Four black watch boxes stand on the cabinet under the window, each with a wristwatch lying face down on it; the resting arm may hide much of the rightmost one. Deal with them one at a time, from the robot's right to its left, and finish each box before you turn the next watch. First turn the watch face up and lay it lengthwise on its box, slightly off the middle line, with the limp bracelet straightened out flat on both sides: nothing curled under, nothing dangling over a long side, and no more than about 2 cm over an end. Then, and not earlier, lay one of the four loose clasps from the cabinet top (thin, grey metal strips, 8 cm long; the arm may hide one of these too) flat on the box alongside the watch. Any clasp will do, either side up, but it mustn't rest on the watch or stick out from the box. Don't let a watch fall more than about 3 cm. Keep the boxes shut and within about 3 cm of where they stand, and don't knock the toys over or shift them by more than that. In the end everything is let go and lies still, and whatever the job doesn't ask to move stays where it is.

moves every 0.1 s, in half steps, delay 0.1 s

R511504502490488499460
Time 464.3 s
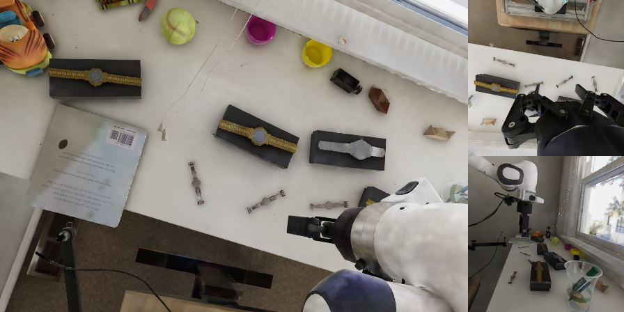C577 R568648233497600496401498516089e546560120

R522508505482474497460
R533512507473464498460
R541512512468458499460
R544510517466456498463
R546510521466456498474
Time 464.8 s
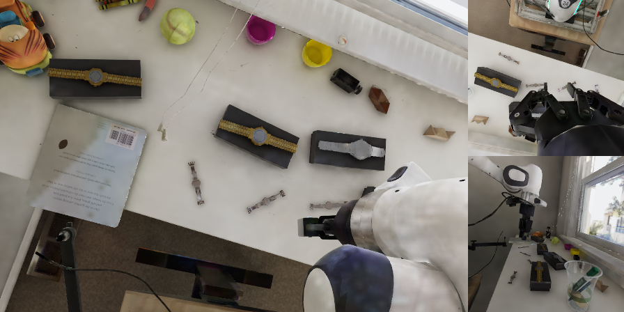C577 R571651233500599486400500501050e548558127

R546508521465456496484
R545506519465456494495
R545506519465456494500
R545504519467456493500
R545504519468456490500
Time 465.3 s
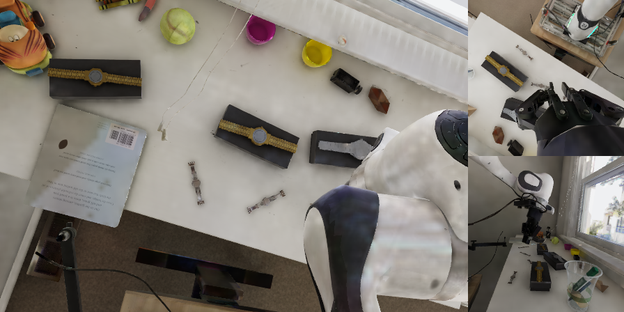C577 R578654234509594468403501474029e551557143

R545504519466454488500
R544504517468454487500
R542504518469456484500
R542504518470456483500
R542502518470456483500
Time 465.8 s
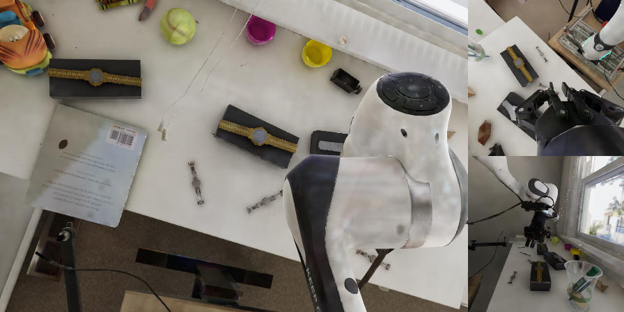C577 R586657236527586457414501449029e553557155

R542502518471456480500
R541502517473456479500
R541502517474456478500
R541502517474456478500
R539502513476460477500
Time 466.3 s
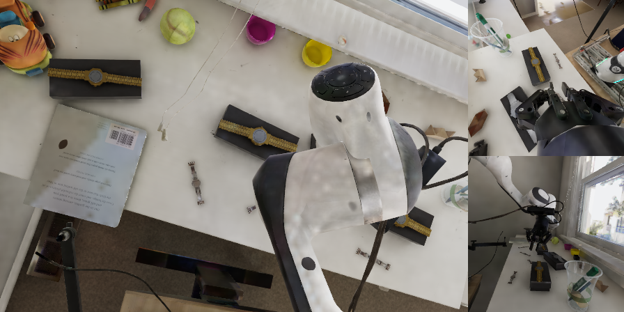C577 R594659239549574455431501427029e553559162

R534504509480464480500
R528504506484468482500
R519500504490478488500
R517500504491480489500
R519500507494478490500
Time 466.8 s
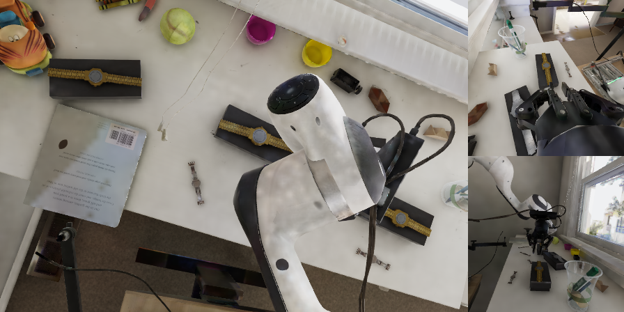C577 R599660241565563458446500416029e552560165

R521502508493476488500
R521506510493474488500
R514506508495480492500
R509504506497486495500
R504502507499490498500
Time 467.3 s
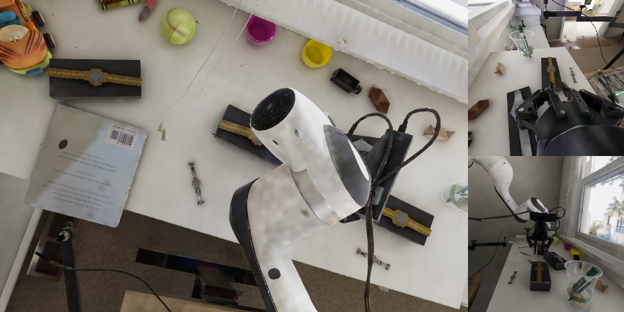C577 R602661241574556462455500411029e552560165

R504500507500492500500
R503498508500494500500
R502498506
R502498503
hold
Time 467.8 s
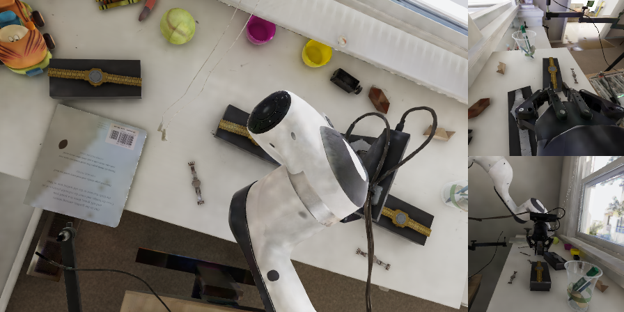C577 R602661242575555464457500410029e552560165

hold
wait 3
R514502491
R525508487
R534512483
R534510483501500502500
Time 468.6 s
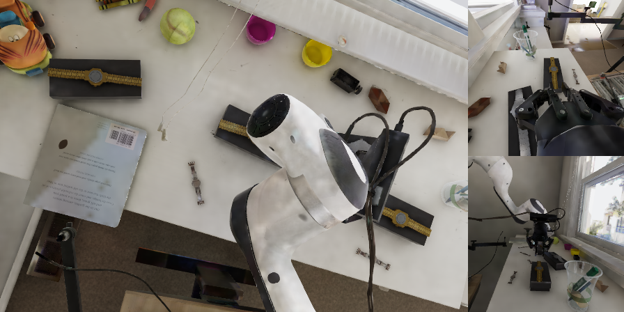C577 R604662242576555465459500409029e552560165

R525514487
R514516491
R507512496
R503512498
R504514500
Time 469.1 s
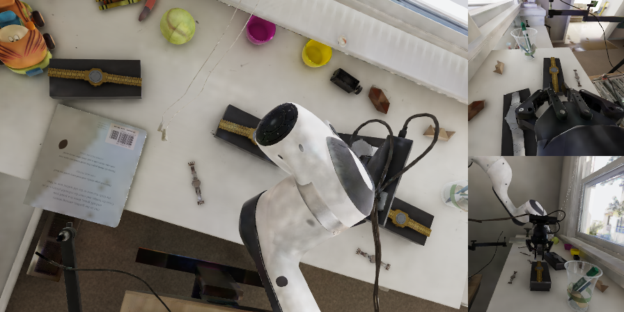C577 R606664240576556466459499409029e553559164

R504516500
R504516500
R506518501
R506518501
R507516503
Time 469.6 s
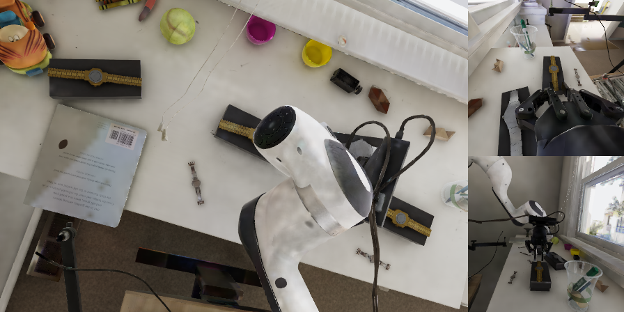C577 R606666240576556466460498408029e553559164

R507514503
R507512503
R507512503
R507512503
R507510503
R507508503
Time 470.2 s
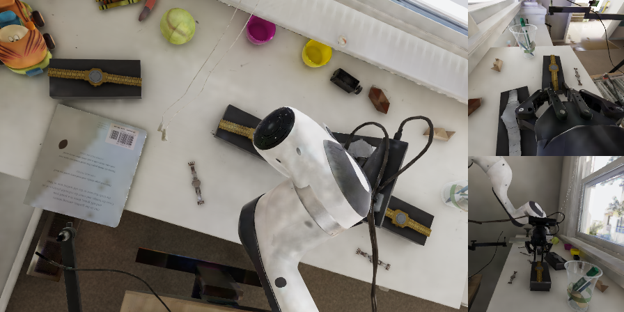C577 R606667240576556466460499408029e553560165

R505508504
R502508503
R502506503
R499506503
R498506501
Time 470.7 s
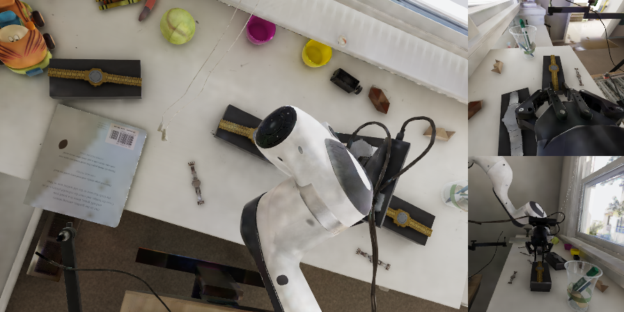C577 R607667240576556466459500409029e553560165

R498506501
R498506501
R498504501
R498500501
R498500501500500500472
R498500501500500500472
R498500501500500500474
R497500499498500501485
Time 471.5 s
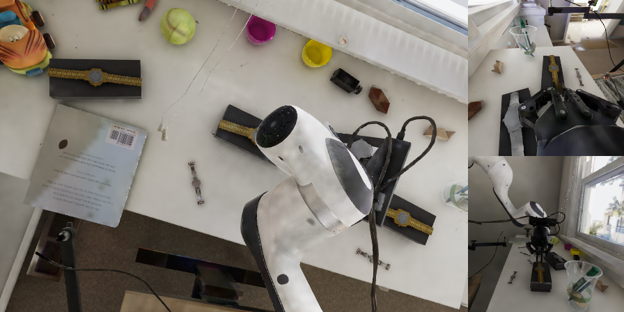C577 R607667240576556466459500409016e553560165

R497500499498500501486
R497500499498500501486
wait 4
R497494499
R497486499
R489462502504500510490
R482438505506500517490
R471422507511500529490
R464412504517500539490
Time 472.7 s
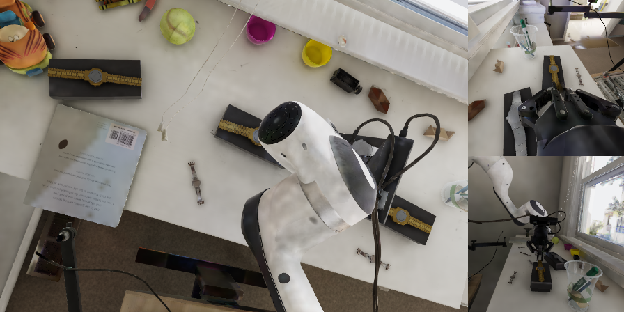C577 R606665241574559466458500409015e553559164

R461412501521498544490
R460416500522498545490
R460420500523496547490
R458426501523496547490
R458428501523496547490
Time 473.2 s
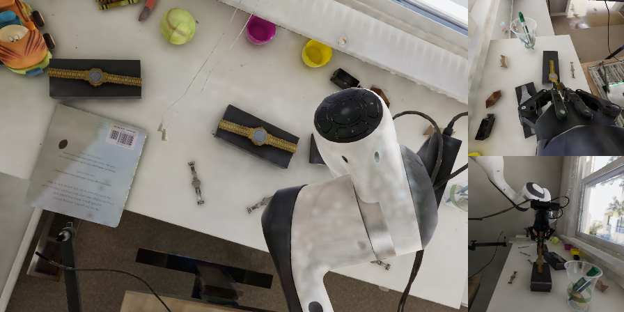C577 R599652244556579473457499410015e552557151

R456428502522496545490
R454428503522496545490
R453428504523496547490
R465446501517496534490
R476464496511494521490
